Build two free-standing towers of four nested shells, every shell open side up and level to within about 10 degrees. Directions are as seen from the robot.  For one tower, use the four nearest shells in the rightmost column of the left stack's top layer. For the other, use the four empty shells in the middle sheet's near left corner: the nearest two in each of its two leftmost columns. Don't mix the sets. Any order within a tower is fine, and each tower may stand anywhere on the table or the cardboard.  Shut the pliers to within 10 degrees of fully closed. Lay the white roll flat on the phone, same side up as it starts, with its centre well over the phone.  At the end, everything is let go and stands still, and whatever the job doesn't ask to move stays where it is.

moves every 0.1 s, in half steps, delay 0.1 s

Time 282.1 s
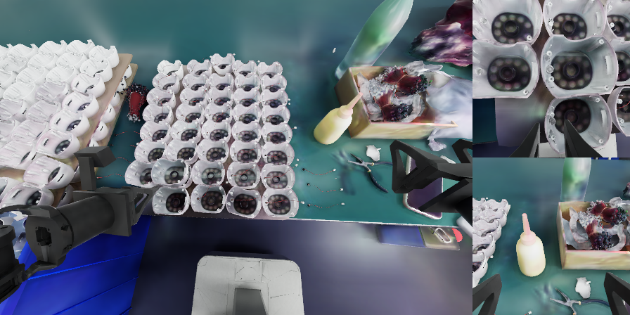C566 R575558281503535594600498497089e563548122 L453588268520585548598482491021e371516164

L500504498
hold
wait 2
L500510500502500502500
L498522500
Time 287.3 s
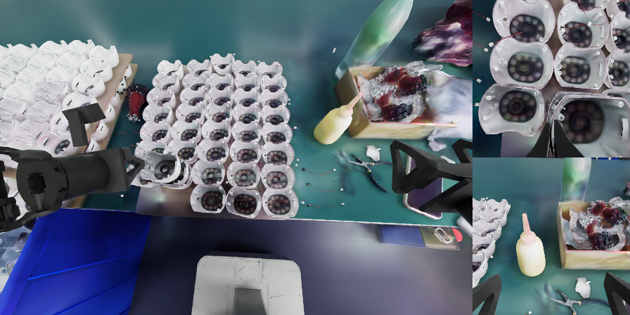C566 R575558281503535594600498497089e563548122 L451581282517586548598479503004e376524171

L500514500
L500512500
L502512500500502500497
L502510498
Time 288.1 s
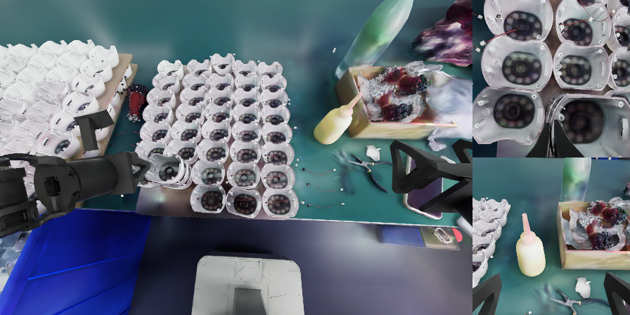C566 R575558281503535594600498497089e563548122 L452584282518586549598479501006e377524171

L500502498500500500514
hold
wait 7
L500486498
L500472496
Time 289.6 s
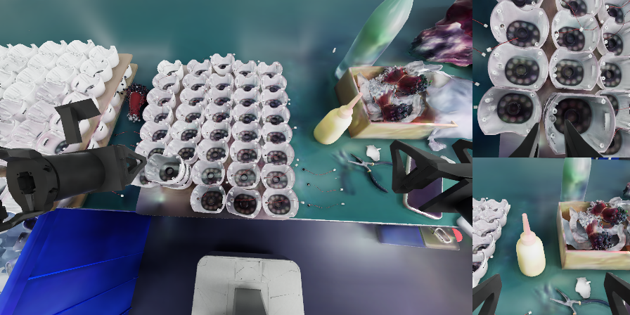C566 R575558281503535594600498497089e563548122 L451577282519585549597478501021e374521171

L438510503
L448528499498508506500
L462536500500514504500
L466538496500512504500
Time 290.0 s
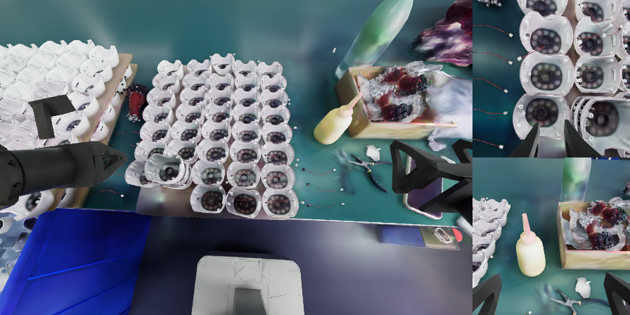C566 R575558281503535594600498497089e563548122 L441578284520585549598479496021e368513170

L466534498500508506500
L474524499500506504500
L482518501498506502500
L486514503500506502500
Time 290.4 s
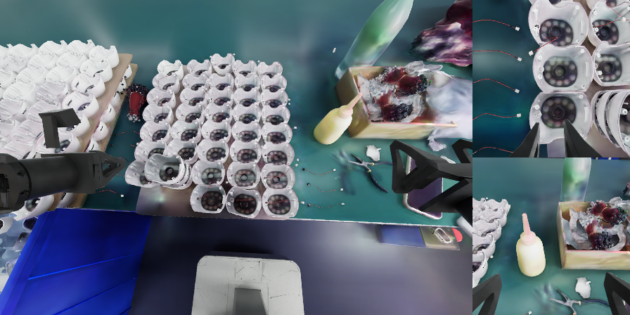C566 R575558281503535594600498497089e563548122 L436584283521585548598481490021e366510171

L488514501
L488512501500504500500
L488512501500504500500
L486514501500504502500
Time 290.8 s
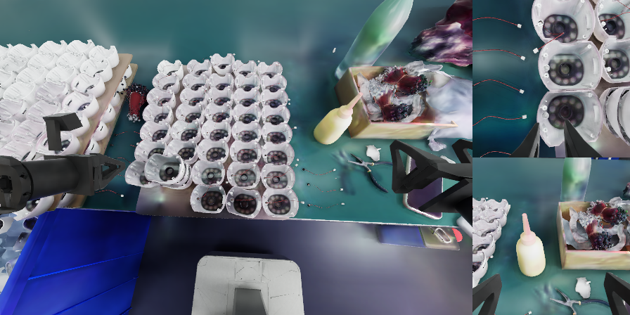C566 R575558281503535594600498497089e563548122 L434587284522585547597482487021e365509171

L490510502
L496504500
hold
hold
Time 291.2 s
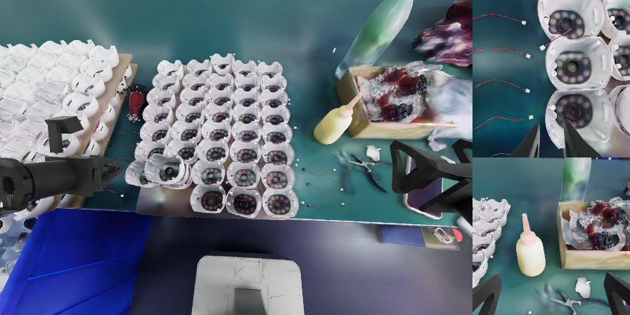C566 R575558281503535594600498497089e563548122 L432589284522585547597483486021e365508171

hold
L500512508
L501522514500502502500
L499532514
L506538506
L506530502
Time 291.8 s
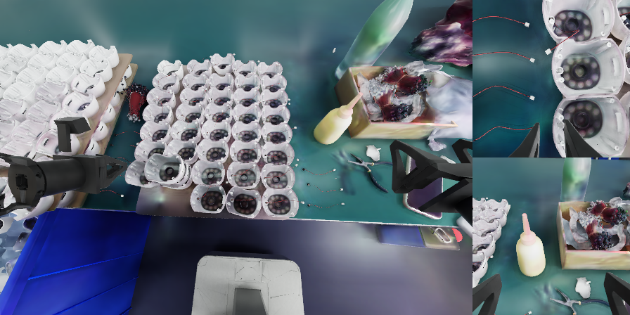C566 R575558281503535594600498497089e563548122 L432593286521585547598484484021e366511172

L504518502
L502504504500500498479
L500498504502500498479
L500498502502500500493
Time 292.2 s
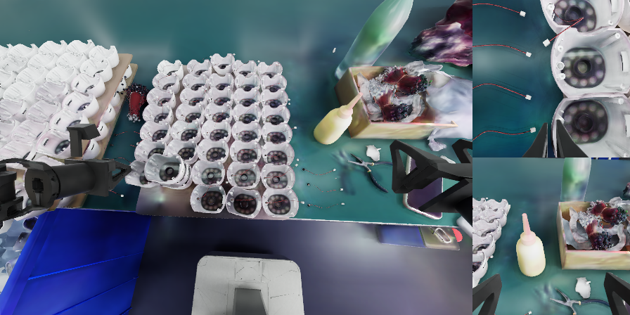C566 R575558281503535594600498497089e563548122 L433597285522586547597483484006e368513172

hold
hold
hold
L490482498
L478464497
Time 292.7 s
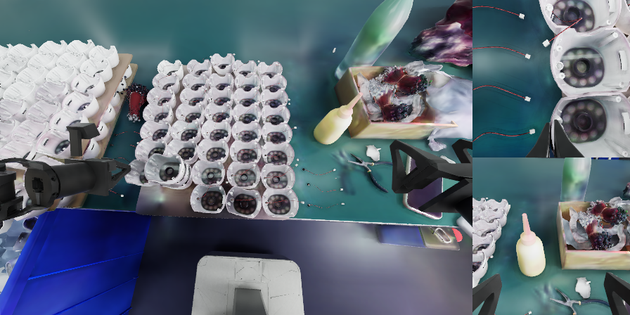C566 R575558281503535594600498497089e563548122 L432597286522585547597483484004e367512172

L477438483
L484420469
L502418454
L509430449496502500497e465426488
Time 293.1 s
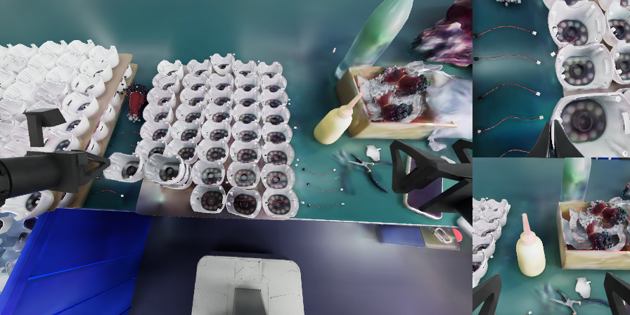C566 R575558281503535594600498497089e563548122 L429582284522584549598483486004e361502171

L508464462e481460489
L524482463496498500497
L540492458494496500497
L546484468
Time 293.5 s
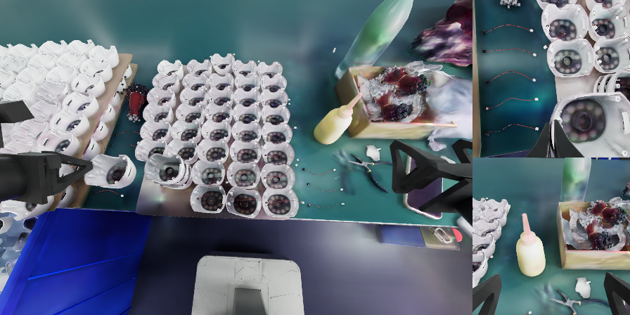C566 R575558281503535594600498497089e563548122 L431574278519585548598485487004e357493170

L541484478
L525486485500498498497
L521490487
L517494489
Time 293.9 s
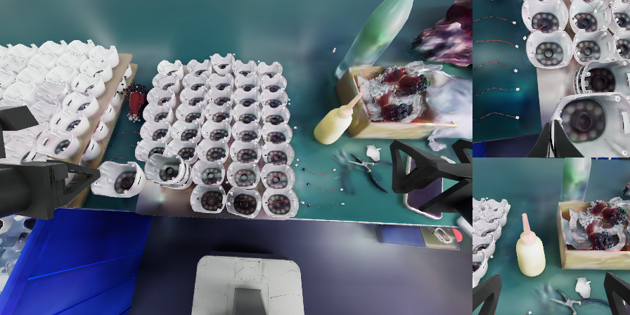C566 R575558281503535594600498497089e563548122 L437571274520585548598484487004e358495168

L519496489
L517496489
L516496491500498500497
L516496493
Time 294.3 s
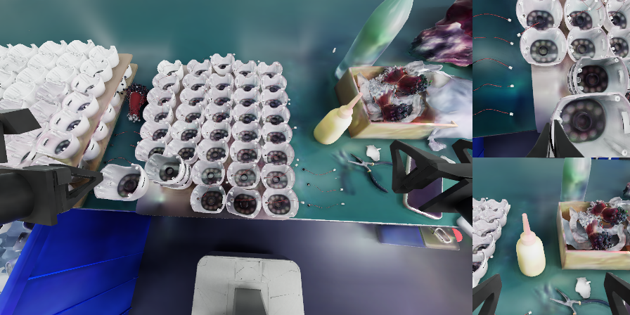C566 R575558281503535594600498497089e563548122 L440570272519585548598484489004e359497167

L516496491
L510496496
L504498498
hold
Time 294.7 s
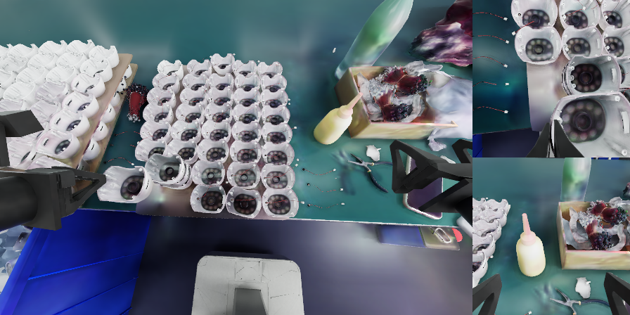C566 R575558281503535594600498497089e563548122 L442569271519585548598484489004e360499167

hold
L517500523
L530500543498502498497
L530494545e529554525
L524492549e526548531
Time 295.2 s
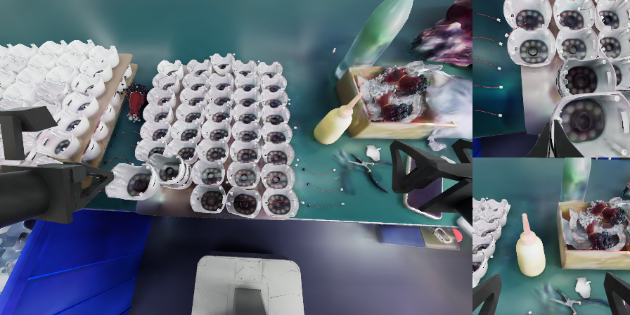C566 R575558281503535594600498497089e563548122 L446570273520586547598483488004e362504169

L522494545
L520496537502502500497
L518496531
L515500521e505508528
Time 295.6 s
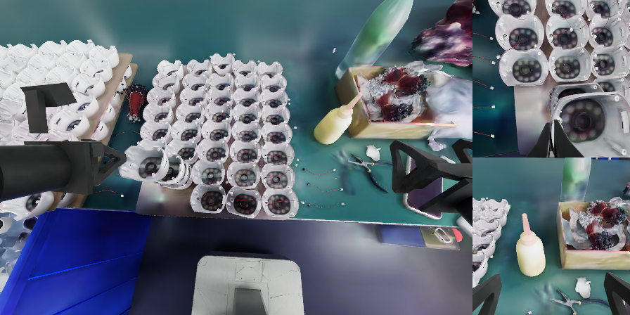C566 R575558281503535594600498497089e563548122 L450569281521585548598483488004e367511174

L507500514e495492524
L500502510
L495506512
L498512506
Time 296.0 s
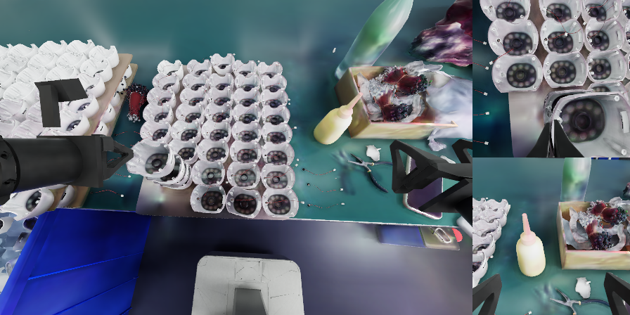C566 R575558281503535594600498497089e563548122 L451570283521585548598483488004e367512177

L504514500e496494508
L502514500e494492508
L500510502
L492504506
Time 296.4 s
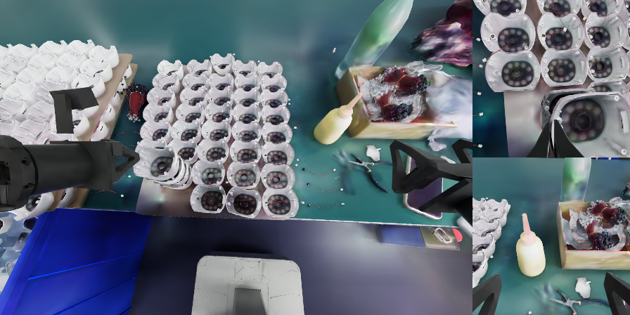C566 R575558281503535594600498497089e563548122 L452573283522586547598482487004e367512178

hold
hold
hold
L500508500500502498497
L498514500500504498497
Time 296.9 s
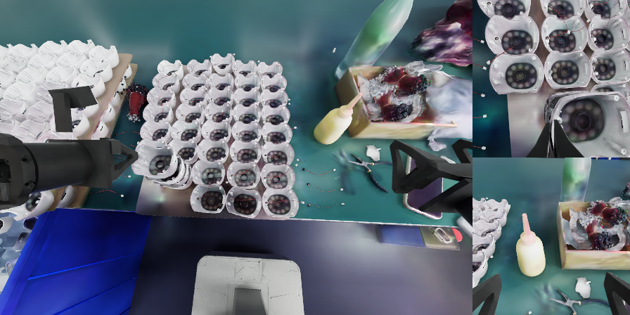C566 R575558281503535594600498497089e563548122 L452573283522585548598482487004e367512178

L496518498
L496514496
L500512498498502500497
L500514500500504500497
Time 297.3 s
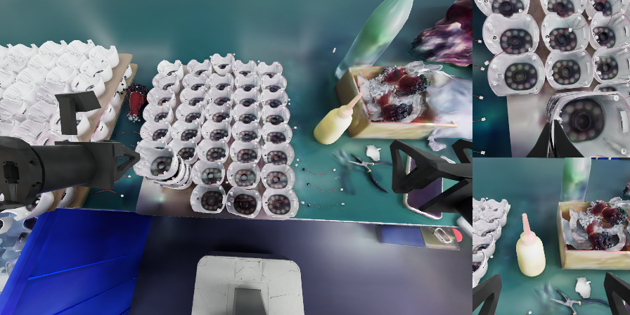C566 R575558281503535594600498497089e563548122 L451576284523585547597482486004e367512178

L498512500e494492508
L498506498e494490508
L498504498498502500497
L500504498498502500519
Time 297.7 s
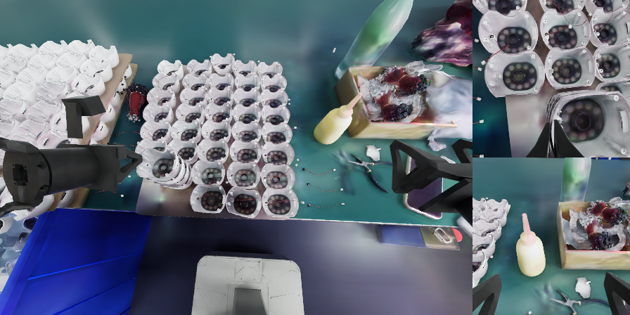C566 R575558281503535594600498497089e563548122 L451577284523585547597482484004e367511179

L500504498500500500519
L500502498500500500514
L500504496
hold
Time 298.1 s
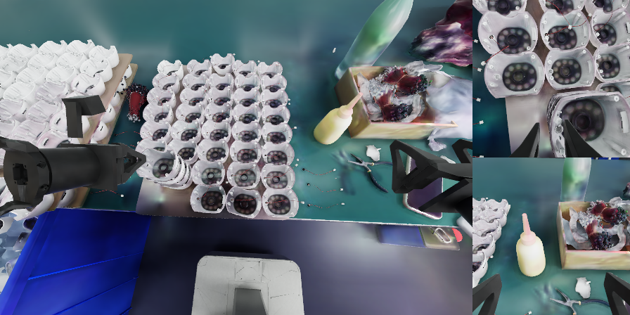C566 R575558281503535594600498497089e563548122 L451578284524585547597482484021e366511179

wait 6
L500486498
L502472498
L498458496
L496452494
L467468482500502502500
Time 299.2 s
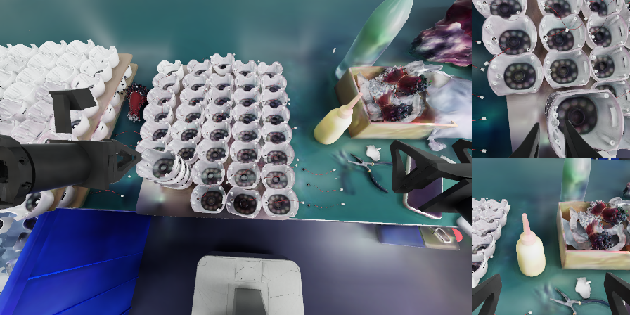C566 R575558281503535594600498497089e563548122 L451572283524585547597481484021e364507179

L442488471500502504500
L440500467498502506500
L440502469500504510500
L463500478502504506500
